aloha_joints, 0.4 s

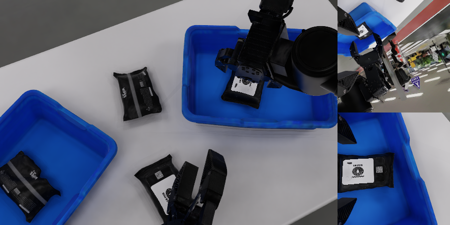R joints -44 -34 53 -75 -119 7 -76, 543 -274 67, 24 -24 -94, -73 -68 -1, 91. L joints -1 35 -59 -116 77 -17 9, 373 -66 211, 76 -64 -12, -22 -42 88, 65. Camera 214 66 810, 39 -18 -90, -42 -91 0
[-0.025, 0.603, -1.022, -2.019, 1.349, -0.293, 0.151, 0.63, -0.761, -0.596, 0.920, -1.313, -2.081, 0.130, -1.327, 0.87]

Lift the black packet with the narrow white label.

[-0.046, 0.552, -1.025, -1.972, 1.338, -0.289, 0.141, 0.62, -0.795, -0.587, 0.987, -1.255, -2.099, 0.105, -1.282, 0.87]
